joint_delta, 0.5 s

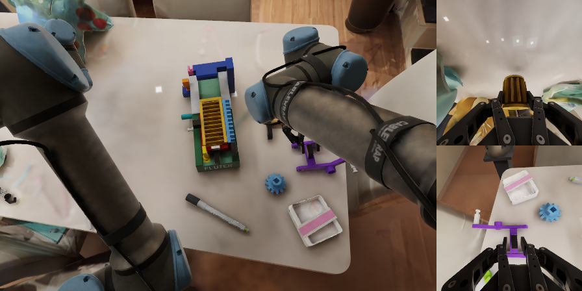R joints -54 -113 -99 -84 90 -154, 459 -132 64, -38 -25 -89, -20 96 -18, 35. L joints -52 -133 -90 -20 129 129, 583 790 78, -11 70 -71, -99 -16 0, 57. Camera 84 12 758, 45 15 -88, 16 -98 -8

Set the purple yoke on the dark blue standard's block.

R501496487514500498465 L500500500500500500460
